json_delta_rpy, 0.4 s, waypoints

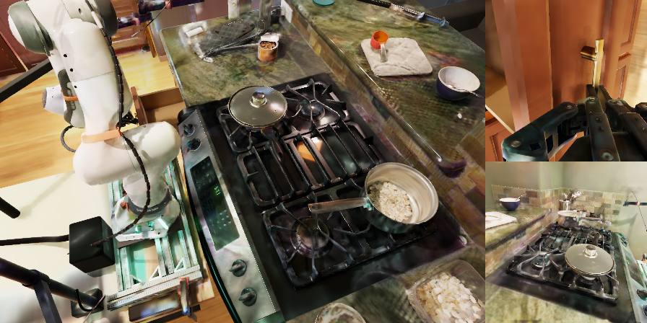R -32 468 -129, 70 11 -71, -71 -2 -70, 8. Camera 122 -515 840, 18 54 -82, 95 -32 0

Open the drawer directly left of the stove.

{"arm": {"position": {"x": -11.0, "y": -0.6, "z": -4.0}, "rotation": {"roll": -0.5, "pitch": 2.6, "yaw": -0.5}, "grip": 0.03}}
